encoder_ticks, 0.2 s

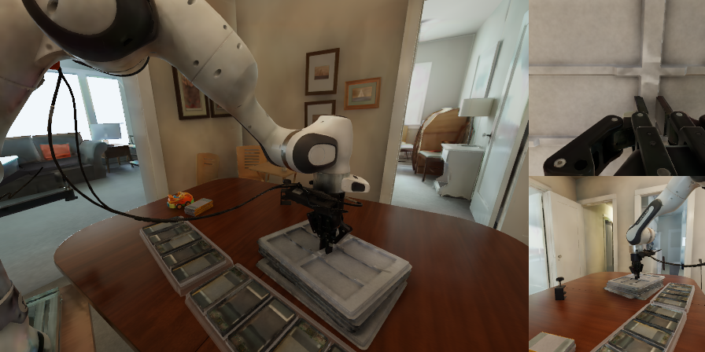R joints -20 38 1 -95 -4 132 -9, 639 -227 80, -4 -3 -100, 11 99 -3, 16. Camera 181 -494 438, 64 72 -29, 74 -67 -2
1825,2481,2056,966,2002,3548,1944,16

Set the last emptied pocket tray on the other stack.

1820,2501,2064,996,2015,3541,1931,0
